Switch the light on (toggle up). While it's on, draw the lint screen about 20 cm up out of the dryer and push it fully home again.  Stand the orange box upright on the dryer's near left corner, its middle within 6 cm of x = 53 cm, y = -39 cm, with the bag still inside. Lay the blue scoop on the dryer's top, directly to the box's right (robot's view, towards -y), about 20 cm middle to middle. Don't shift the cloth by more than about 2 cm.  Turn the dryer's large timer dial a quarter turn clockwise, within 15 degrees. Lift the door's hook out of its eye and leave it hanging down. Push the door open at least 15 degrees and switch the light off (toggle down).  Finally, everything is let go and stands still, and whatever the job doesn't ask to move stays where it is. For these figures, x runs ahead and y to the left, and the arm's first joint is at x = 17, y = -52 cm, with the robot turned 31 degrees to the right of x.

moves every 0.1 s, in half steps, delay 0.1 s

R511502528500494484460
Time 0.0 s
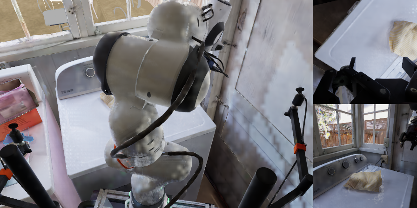C543 R523651446472596505413473541088e491561337

R521504552502488470460
R530504578502484457460
R532504595502482452460
R535504604500482450460
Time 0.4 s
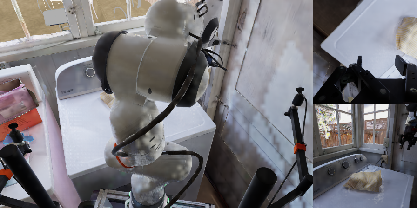C543 R525652452486599504407485535061e491561340

R539504605502482449460
R541504606502482449460
R541504606503482450463
R539502605503482450473
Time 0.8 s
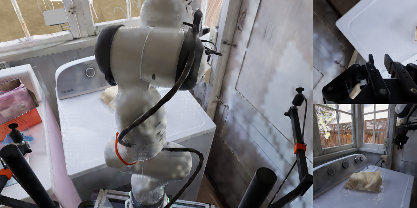C543 R530653465512599504404510525022e491561349

R539500605503482450482
R538500606505482451492
R537500608505482451500
R537500608505482451500
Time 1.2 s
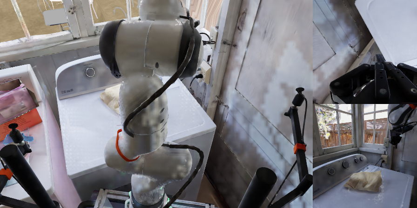C543 R536654478537593507408535515000e491562359

R535500606505482451500
R534500608505480451500
R533498610505480454500
R533498610505480454500
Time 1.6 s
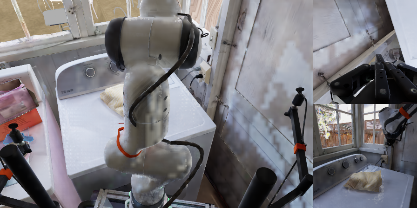C543 R541654491559580512419558506000e492565369

R533498610505480454500
R533498610505480451500
R533498610505482451500
R532498607505482451500
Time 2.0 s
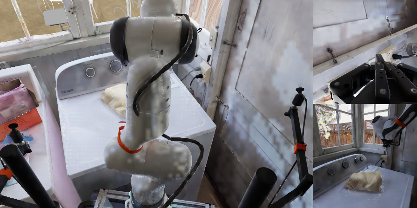C543 R546655505575563521435576499000e492569380

R535496604503484450500
R536492596503486453500
R531490587504488456500
R527488576503490463500
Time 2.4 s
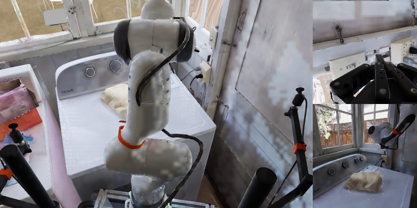C543 R550656518585544529456589493000e492575391

R520488554504494474500
R516486546505496478500
R514482539504496480500
R514482536504496480500
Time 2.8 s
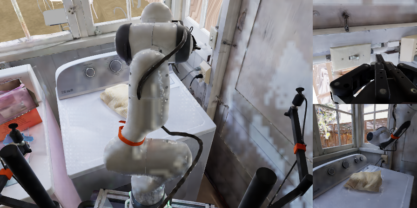C543 R553656526588533534468594492000e492580397

R511486533504496483500
R509488529504496483500
R509488529503498484500
R509486526503498484500
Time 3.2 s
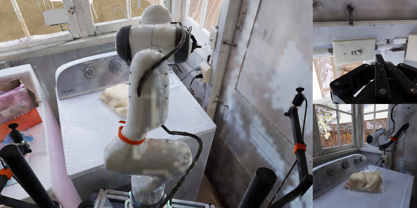C543 R554656530589527537475596491000e492583400

R509486526505498485500
R507486519505498488500
R505488515505500491500
R504486511505502494500
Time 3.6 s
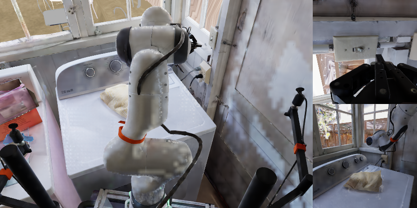C543 R555656532590523538479597491000e491585402

R502486507504502495500
R502484507504502495500
R503486505
R502490504
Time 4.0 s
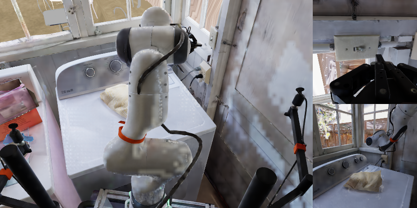C543 R555655533590522538480598492000e491585403

R502494504
hold
hold
hold
